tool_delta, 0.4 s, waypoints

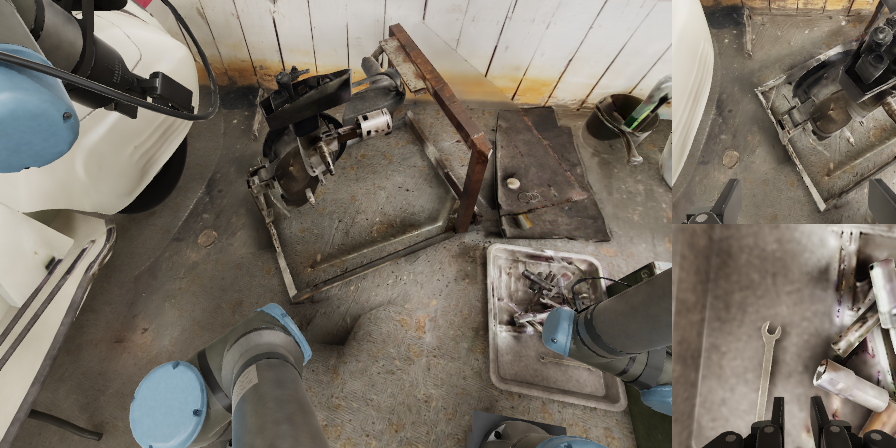R 511 883 148, -8 100 1, 3 0 100, 21. L -279 342 393, 9 89 45, 99 -2 -14, 88. Camera 944, -6 87 49, 100 7 0

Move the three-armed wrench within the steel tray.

R526594506502490471501
